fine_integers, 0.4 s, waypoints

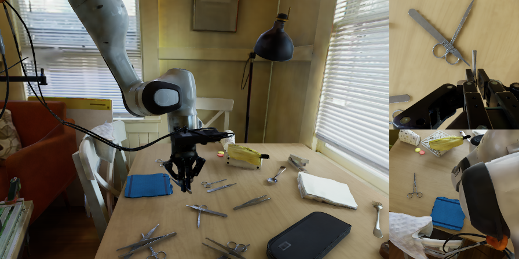R 529 18 66, -1 -18 -98, -100 3 0, 8. Camera 252 -579 432, 43 86 -27, 90 -44 3
52918,1816,6627,20879,-21582,1933,766

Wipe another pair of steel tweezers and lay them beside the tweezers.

50168,6744,8303,20086,-21023,3076,4
